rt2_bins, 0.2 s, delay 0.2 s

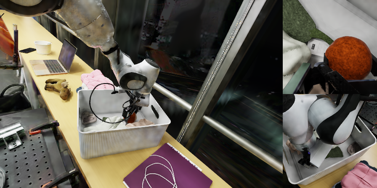R 692 50 39, -2 16 -99, 96 28 2, 64. Camera 292 -411 548, 60 63 -49, 78 -58 21

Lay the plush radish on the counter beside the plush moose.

0 130 130 164 128 128 128 184
